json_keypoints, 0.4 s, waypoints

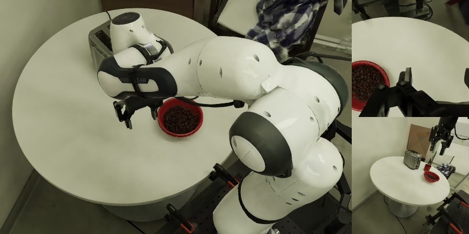R 400 27 291, -21 13 -97, 28 96 7, 73. Camera -110 361 1295, 39 -35 -85, -68 -73 -1
{"arm": {"points": [425.0, 11.2, 407.0, 386.6, -17.2, 287.6, 412.8, 71.6, 294.0]}}

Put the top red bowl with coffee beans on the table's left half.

{"arm": {"points": [449.0, -52.5, 322.4, 426.9, -80.7, 202.1, 450.1, -11.1, 203.9]}}
